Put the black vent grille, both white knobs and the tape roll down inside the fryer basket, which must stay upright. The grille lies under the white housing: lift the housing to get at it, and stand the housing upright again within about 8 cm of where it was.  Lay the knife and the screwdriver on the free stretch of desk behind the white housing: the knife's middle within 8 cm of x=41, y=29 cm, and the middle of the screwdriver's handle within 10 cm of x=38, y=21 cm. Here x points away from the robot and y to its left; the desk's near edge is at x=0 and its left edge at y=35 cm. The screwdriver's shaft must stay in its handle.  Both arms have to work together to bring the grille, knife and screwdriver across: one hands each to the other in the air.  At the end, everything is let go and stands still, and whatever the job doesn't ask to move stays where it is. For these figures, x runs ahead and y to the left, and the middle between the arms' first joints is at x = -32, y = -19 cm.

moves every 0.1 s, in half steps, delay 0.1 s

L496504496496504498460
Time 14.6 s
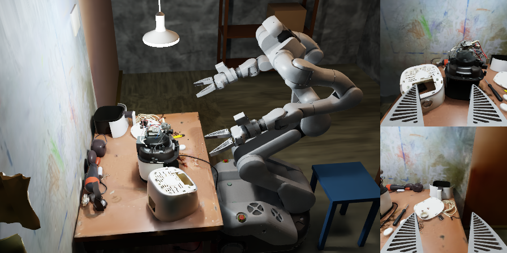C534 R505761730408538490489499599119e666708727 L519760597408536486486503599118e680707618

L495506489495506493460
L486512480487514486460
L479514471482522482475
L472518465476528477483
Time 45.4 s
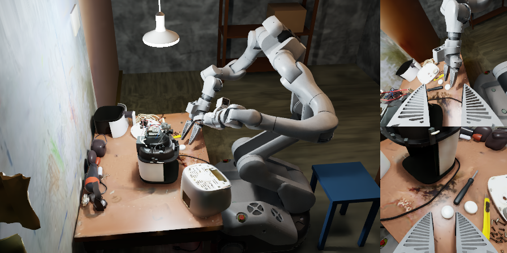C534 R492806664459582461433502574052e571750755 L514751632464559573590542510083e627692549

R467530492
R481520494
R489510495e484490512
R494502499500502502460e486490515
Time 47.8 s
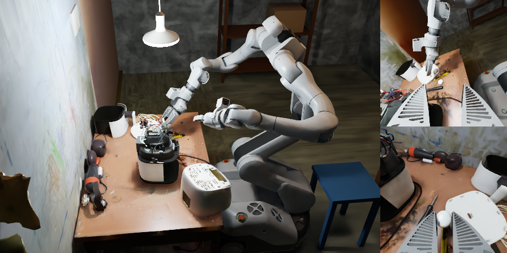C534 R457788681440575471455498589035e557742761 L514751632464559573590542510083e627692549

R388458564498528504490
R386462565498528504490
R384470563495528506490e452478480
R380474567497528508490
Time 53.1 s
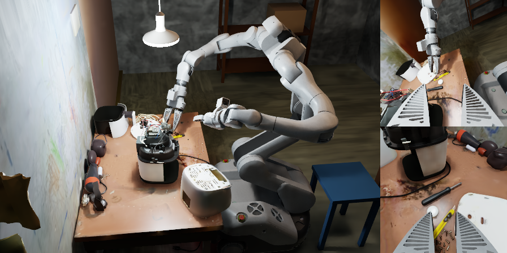C534 R470798683476581447409500541053e551722781 L514751632464558573590542510083e627692549

R528508481502482498500
R509500491500492500500
R498496496e502506496
R494496501
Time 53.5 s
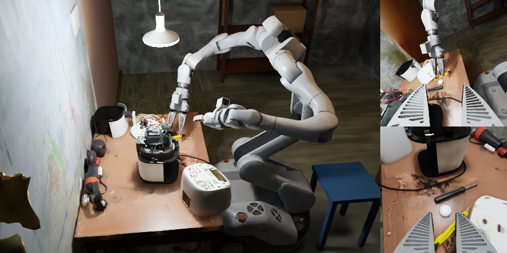C534 R476800679482582445405501531053e550721781 L514751632464558573590542510083e627692549

hold
hold
hold
hold
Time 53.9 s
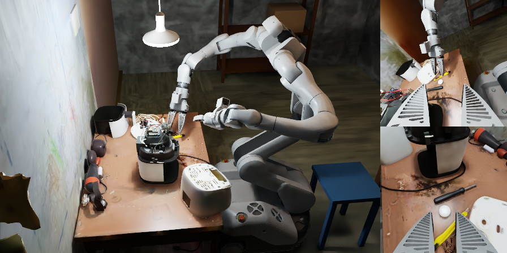C534 R476800679482582445405501531053e551722780 L514751632464558573590542510083e627692549

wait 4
R499508494
R495518489
R492536479
R492548469
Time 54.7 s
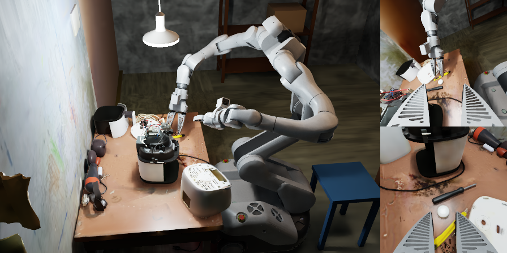C534 R474803679482582446405501532053e550724779 L514751632464558573590542510083e627692549

R492542465
R492534469
R494520479
R498510486
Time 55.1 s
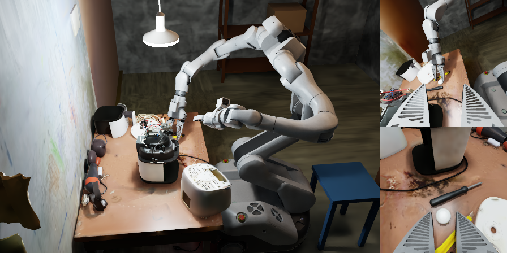C534 R473811674483582446405501532053e549728774 L514751632464558573590542510083e627692549

R497502492500500502460
R498500496500500502460
R500500498500498502465
R502500498500498500466
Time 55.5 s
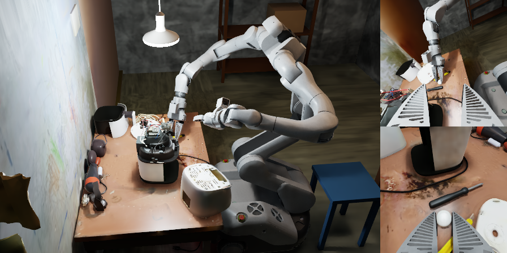C534 R472811673482582445405500532035e548728773 L514751632464558573590542510083e627692549

R504500498500500500466
R502500498500500500466
hold
hold
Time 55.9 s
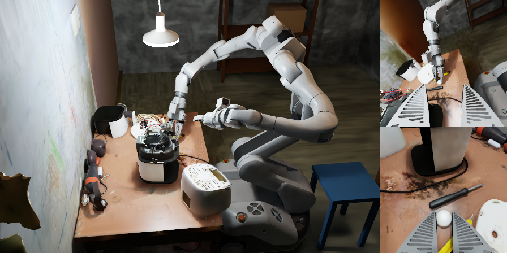C534 R472811672482582445405500532035e548728773 L514751632464558573590542510083e627692549

hold
hold
R500492500
R500482500498500502490
R494462503494502503490
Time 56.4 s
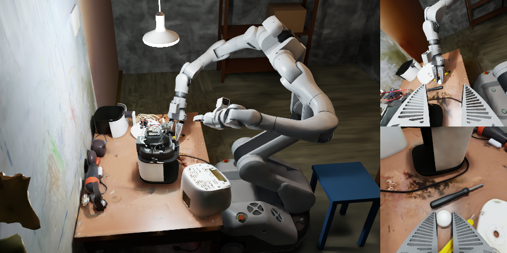C534 R473811672482582445405500531035e549728773 L514751632464558573590542510083e627692549

R485446504491506505490
R466440516491514505490
R449438526493524505490
R425442542495536506490
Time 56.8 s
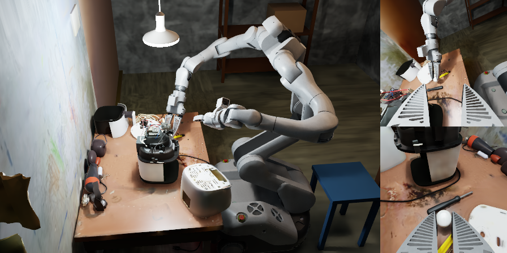C534 R468799674475577442408500538035e550726776 L514751632464558573590542510083e627692549

R412448546498542504490
R403452551498546504490e494526467
R400452547496548504490e487534454
R408464544496548502490
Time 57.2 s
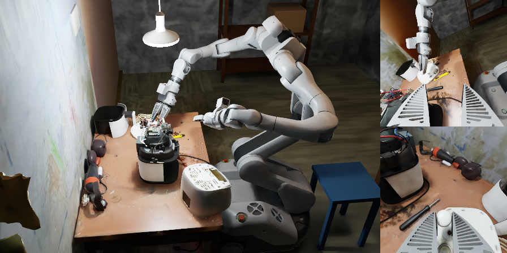C534 R447786684455574450424497565035e548728773 L514751632464558573590542510083e627692549

R402464545496548502490
R396470544496548504490
R392476544496548504490
R389478541494548503490e460502429
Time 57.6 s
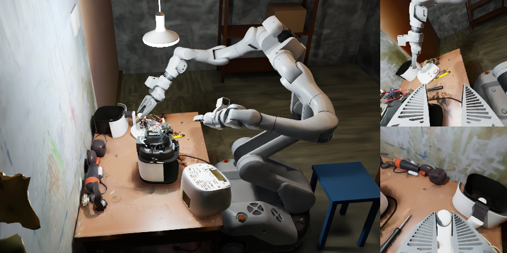C534 R426779695439572468451497587035e543733761 L514751632464558573590542510083e627692549

R386478543493548505490e456490430
R384480545495544507490
R391488536495540506490
R404510525498530504490
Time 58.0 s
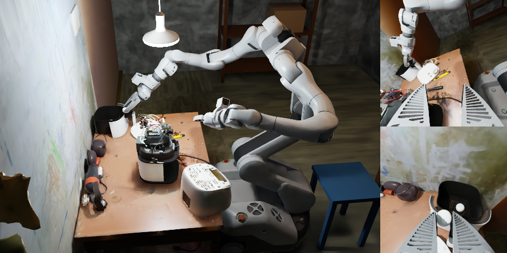C534 R404777706429570487481499598035e535732747 L514751632464558573590542510083e627692549

R418526513498520504490
R435546507498510504490
R443556502
R452558500
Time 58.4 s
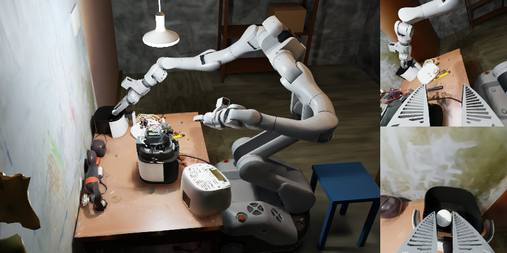C534 R390786709427568495493500600035e529728736 L514751632464558573590542510083e627692549

R454548501
R462534500
R468524496
R478512495
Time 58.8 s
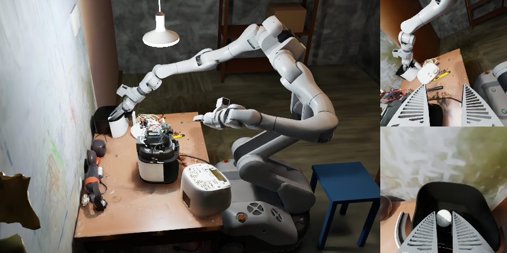C534 R383797709427568496494500600035e525723729 L514751632464558573590542510083e627692549

R485504494
R490498497500500500514
R494494497500500500510
R496492498500500502510
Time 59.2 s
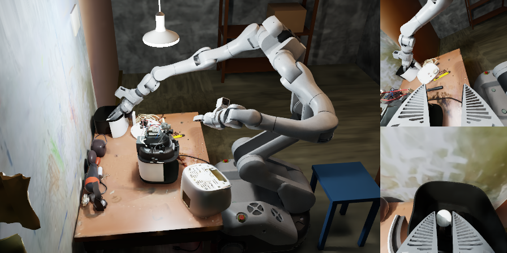C534 R380799709427569495494500600038e523719724 L514751632464558573590542510083e627692549

hold
R502504502
R502504504
hold
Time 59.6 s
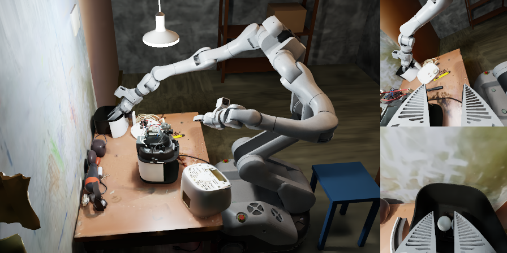C534 R380798709427568495494500600043e523719724 L514751632464558573590542510083e627692549

hold
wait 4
R502494500
R508488501
R524476499
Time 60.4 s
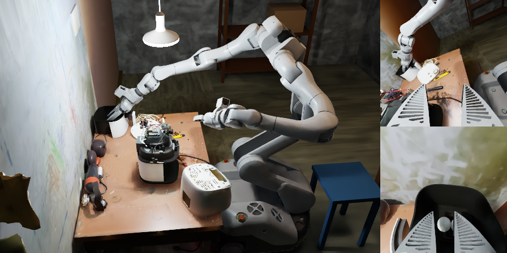C534 R380796709426567496494500600043e524720725 L514751632464558573590542510083e627692549

R536464500
R548448500
R556436500
R569438496502496496500
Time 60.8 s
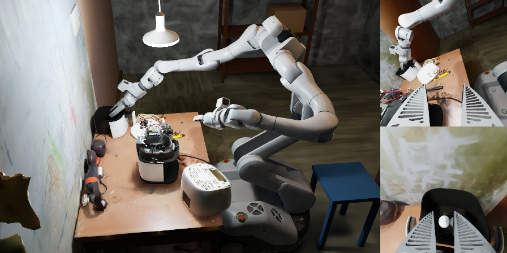C534 R386786709426567496495501600043e528726734 L514751632464558573590542510083e627692549

R579446495502494496500
R596470489503488494518
R608492488503484492518
R620514486505482489510e551542530
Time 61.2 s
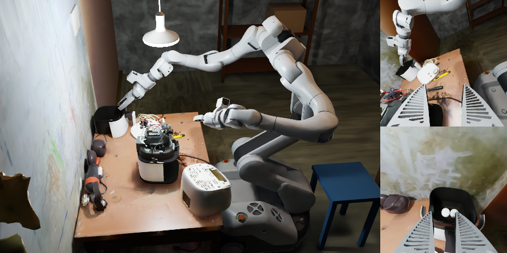C534 R402775708428569493490500600055e534732742 L514751632464558573590542510083e627692549

R626524486505480489500e555540530
R631536481503478488500
R628544487503480488500
R624554486505480489500
